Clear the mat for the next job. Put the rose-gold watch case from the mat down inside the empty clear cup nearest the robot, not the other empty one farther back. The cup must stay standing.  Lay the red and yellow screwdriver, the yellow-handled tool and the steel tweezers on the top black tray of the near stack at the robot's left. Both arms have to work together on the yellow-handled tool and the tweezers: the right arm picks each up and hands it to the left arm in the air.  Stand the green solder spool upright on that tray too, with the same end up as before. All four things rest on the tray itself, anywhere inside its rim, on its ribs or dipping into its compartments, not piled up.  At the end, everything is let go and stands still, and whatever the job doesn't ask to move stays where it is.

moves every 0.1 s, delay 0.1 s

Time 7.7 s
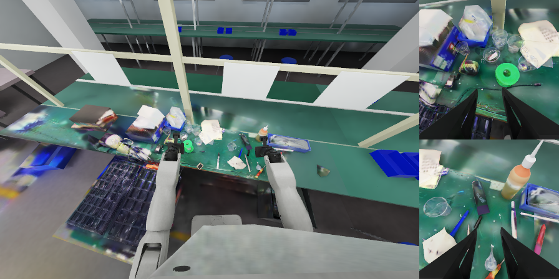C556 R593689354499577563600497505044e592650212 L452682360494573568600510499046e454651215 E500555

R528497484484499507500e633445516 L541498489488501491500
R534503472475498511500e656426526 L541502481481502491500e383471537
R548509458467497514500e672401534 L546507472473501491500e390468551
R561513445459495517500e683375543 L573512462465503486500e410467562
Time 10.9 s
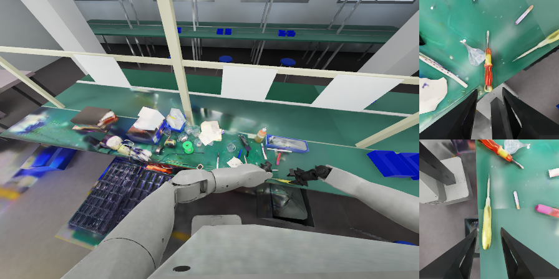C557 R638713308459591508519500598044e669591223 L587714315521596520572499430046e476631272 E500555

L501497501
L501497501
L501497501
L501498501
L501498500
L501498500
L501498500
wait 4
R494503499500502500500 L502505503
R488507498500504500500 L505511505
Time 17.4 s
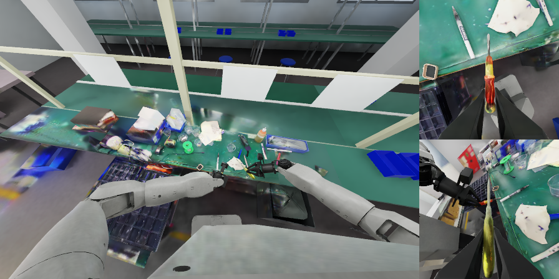C557 R555690316406535503524556579019e647620227 L510708304511594531595499469019e406621256 E500555

R445495508493506517490e461536499 L385529475500456503490e444452497
R444495507493505517490e459538498 L393521491503457503490e453466488
R444500506492505518490 L401517500504459502490e460482469
R446505506492505517490 L411521492502465502490
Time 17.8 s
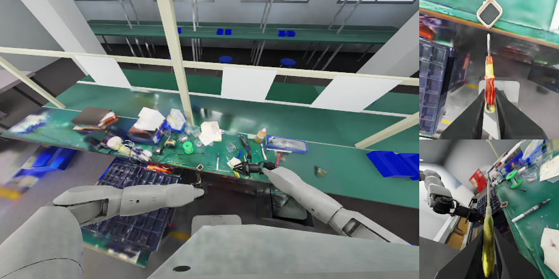C556 R530688320401513510516568572019e627633227 L472716300493594534598500520019e388612251 E500555

R446504506492505517490 L419528477499468502490
R447502506493505517490 L425530471497470502490e480499460
R466502505496504510490 L456518483498483501490e488501475
R469502504496503509490 L454517487500481500490
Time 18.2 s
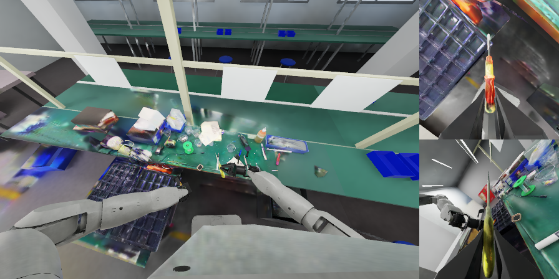C556 R509689321401494515505577564019e610642228 L445725294479594528583502555019e379608239 E500555

R467502507495504512490 L440520486501474501490
R468504509495505512490e458517500 L429523483500470502490
R465499506496503511490e460515499 L422525478499470502490
R474498503497502508490 L429525479499471501490
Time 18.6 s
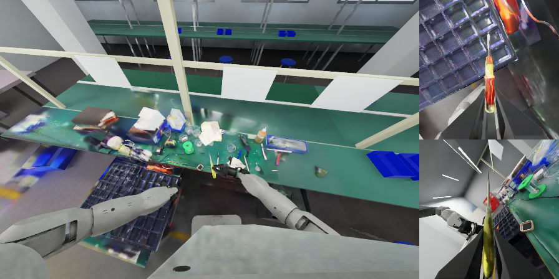C556 R497689323404481521496581559019e597647228 L423732290471593520555499583019e376607231 E500555

R486502503498502505490 L434525481499471502490e498509467
R499504503 L448524484500477502490e504516468
R504504502 L455528482500479501490e508521465
R504502502 L469532479498485500490e512524469
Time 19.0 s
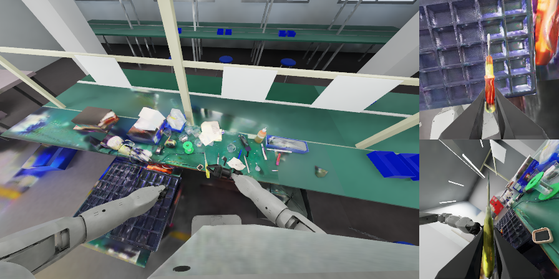C556 R492689323405477522494582557019e590649228 L403737290464592513530498595019e376609223 E500555

R504502502 L478533478497491500490e514524474
R505502502 L491531480497497499490e515524479
R505502502 L503527484
R503502502 L507516490
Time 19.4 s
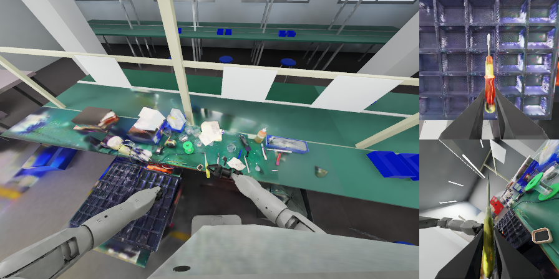C556 R492689323405477522494582557019e590649228 L396747284463592508521500598019e381616216 E500555

R502502501 L506507497
R502502500 L501501502
L499500502
hold
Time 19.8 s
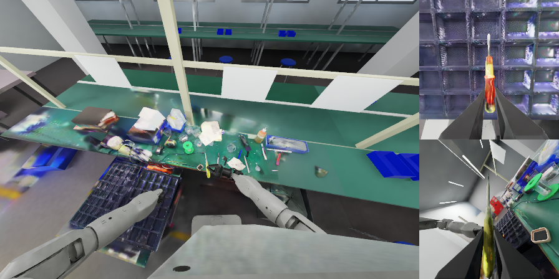C556 R493689323405477523494582557019e590648228 L398749283464593507522501598019e382618216 E500555

hold
hold
hold
hold
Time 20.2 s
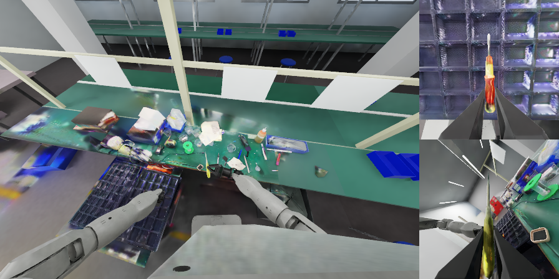C556 R493689323405477523494582557019e590648228 L398749283464593507522501598019e383618215 E500555

hold
L502508496
L502513492500501500490
L502517492e514516485
L505518493e518521483
L508521488
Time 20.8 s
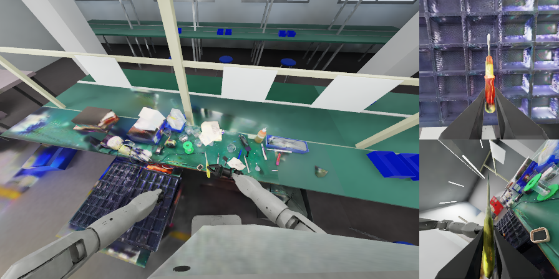C556 R493689323405477523494582557019e590648228 L396751286463592511524498597019e385620214 E500555

L509522485
L505514492499500500520
L503506499500500500520e507508493
L502503500500499500515e505506493
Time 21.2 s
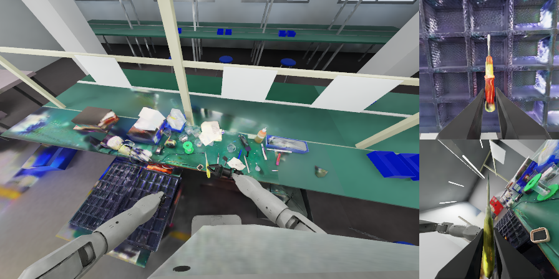C556 R493689323405477523494582557019e590648228 L397756282463593509524500597036e389624211 E500555

L504503498
L505505492
L504505494
L502503498
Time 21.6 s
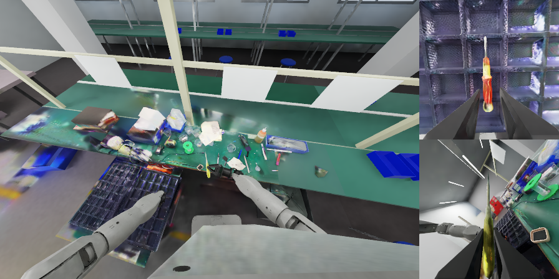C556 R493689323405477523494582557019e590648228 L398756282463593509524500597037e390625211 E500555

L501502500
hold
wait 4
L500490500
L500478500
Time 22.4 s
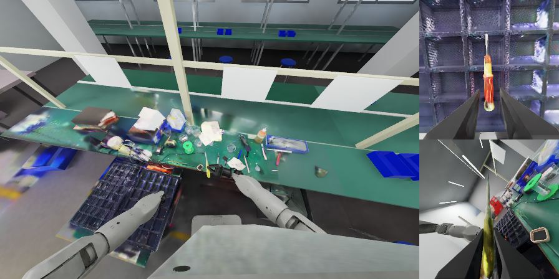C556 R493689323405477523494582557019e590648228 L399756282464593508523501597037e388624210 E500555

L506464505503503498512
L507455510505504498512e479480483
L517456514513513492507e478476473
L528463513521522487500
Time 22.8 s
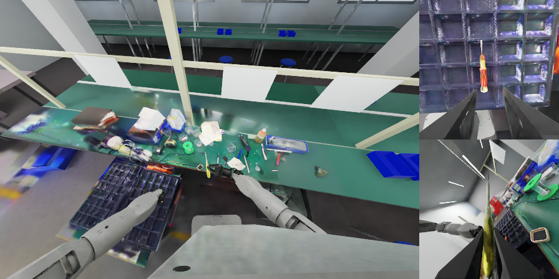C556 R493689323405477523494582557019e590648228 L403738290469593522530488595049e382616205 E500555

L537469503522527484500
L532470503521526486500
L530469513522524486500e488482482
L532466521523524486500e494490486
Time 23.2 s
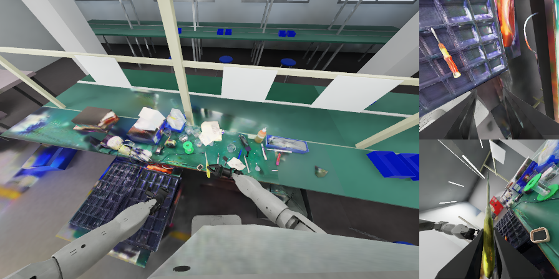C556 R493689323405477523494582557019e590648228 L419726294505582556554450568049e375607197 E500555

L538468518524525485500
L541474510522525484500
L538475512521524485500
L535474518522523486500
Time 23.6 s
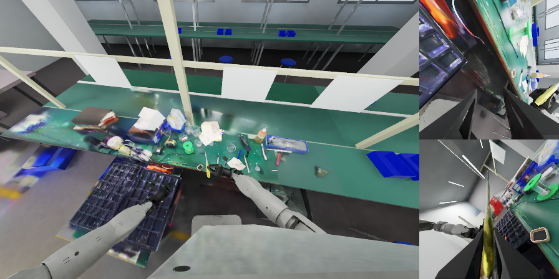C556 R493689323405477523494582557019e590648228 L436712301545553572555420524049e375607196 E500555

L540472522524523485500
L543473523525523484500
L547479518524523484500
L550483516523523485500
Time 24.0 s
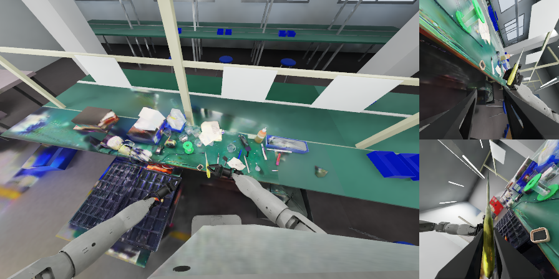C556 R493689323405477523494582557019e590648228 L452701307577514562536410476049e382616202 E500555

L551486515523522485500e543545531
L549488515522521485500e548543535
L535494511515514490500e536530527
L535497510508507495500e526521518
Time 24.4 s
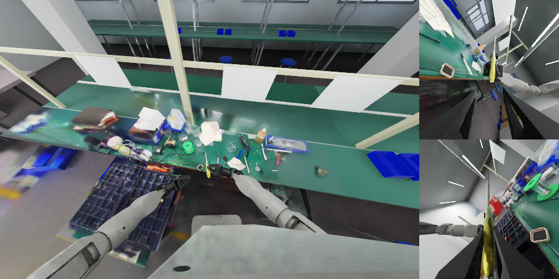C556 R493689323405477523494582557019e590648228 L469697310591486539510416447049e394629211 E500555

L537495509504503497500
L530498504502502498500
L524500503
L520500502
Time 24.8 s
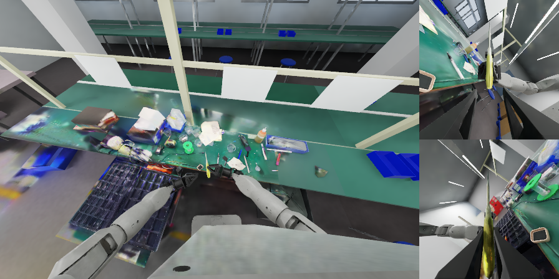C556 R493689323405477523494582557019e590648228 L480697311592483536506417445049e401634215 E500555

L518498504
L511498503
L505498502
hold
